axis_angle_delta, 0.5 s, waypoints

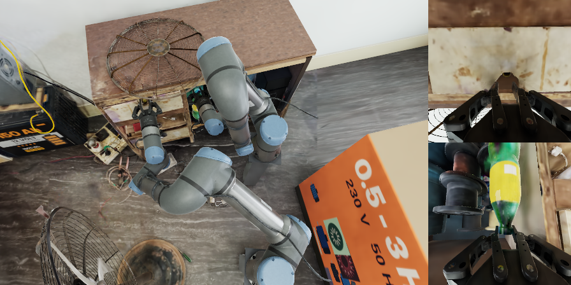R 367 -539 425, 38 -85 -36, 91 41 -1, 33. L 593 -404 514, 34 -93 -9, 94 35 1, 35. Camera 213 202 1499, 3 -39 -92, -100 -9 0

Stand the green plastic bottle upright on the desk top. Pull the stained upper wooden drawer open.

right position: -2.0 2.0 0.5; rotation: 0.01 -0.04 -1.00 8.6; gripper: 0.0
left position: -3.3 8.9 0.0; rotation: 0.50 0.87 0.01 0.3; gripper: 5.5
